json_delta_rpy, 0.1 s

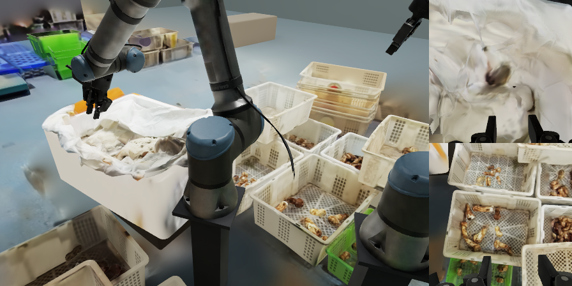R 499 -206 752, 13 33 -93, 93 -36 0, 50. L 217 781 500, -19 32 -93, 26 93 27, 36. Camera -580 16 979, 81 28 -52, 33 -94 0

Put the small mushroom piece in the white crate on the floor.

{"right": {"grip": 0.56}, "left": {"position": {"x": -2.7, "y": 5.5, "z": -13.3}, "rotation": {"roll": 0.0, "pitch": -0.1, "yaw": 0.1}, "grip": 0.42}}
